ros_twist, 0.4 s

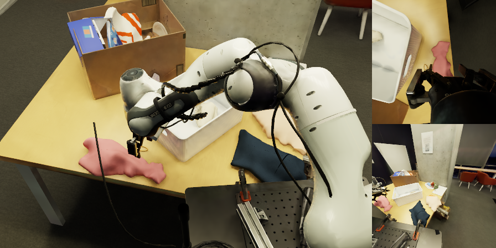R 514 471 144, -2 -1 -100, -89 45 1, 85. Camera -291 347 1153, 67 -3 -74, -4 -100 0

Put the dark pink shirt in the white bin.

twist: {linear: {x: 0.000, y: 0.003, z: 0.000}, angular: {x: 0.01, y: -0.01, z: 0.00}}
gripper: {position: 0.085}
